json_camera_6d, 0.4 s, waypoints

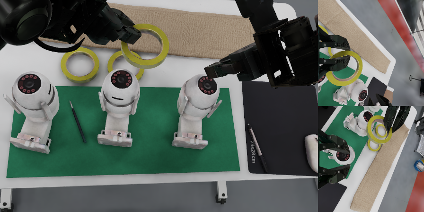R 128 -89 714, -35 -3 94, 85 -43 30, 34. L -58 -173 723, 41 -8 91, 60 77 -20, 16. Camera 851, 14 -35 -93
{"right": {"position": [0.128, -0.089, 0.714], "rotation": [-0.393, -0.902, -0.176, 0.851, -0.430, 0.301], "gripper": 0.034}, "left": {"position": [-0.058, -0.173, 0.723], "rotation": [0.687, -0.628, -0.365, 0.601, 0.774, -0.199], "gripper": 0.016}}

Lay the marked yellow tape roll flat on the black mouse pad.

{"right": {"position": [0.020, -0.164, 0.701], "rotation": [-0.451, -0.845, -0.287, 0.788, -0.528, 0.316], "gripper": 0.034}, "left": {"position": [-0.058, -0.173, 0.723], "rotation": [0.688, -0.628, -0.365, 0.601, 0.774, -0.199], "gripper": 0.000}}
